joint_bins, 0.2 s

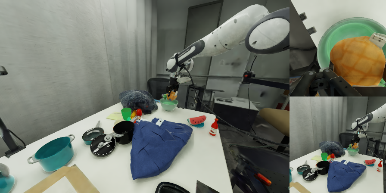R joints -24 45 -14 -72 14 122 -20, 646 -431 142, 10 -3 -99, 36 93 1, 73. Camera 429 357 410, 50 -80 -33, -85 -53 -1

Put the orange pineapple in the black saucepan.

128 128 128 129 128 128 128 96
